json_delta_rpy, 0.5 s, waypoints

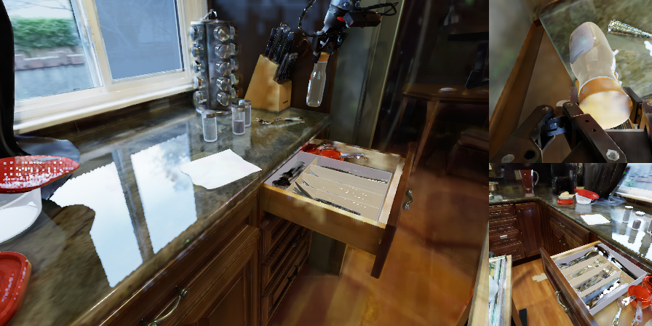R 687 -279 215, 35 -9 -93, 23 97 -1, 51. Camera 209 605 321, 61 -63 -47, -72 -69 0

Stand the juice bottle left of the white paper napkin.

{"arm": {"position": {"x": -14.1, "y": 189.9, "z": 2.1}, "rotation": {"roll": 0.7, "pitch": -0.5, "yaw": 4.8}, "grip": 0.12}}
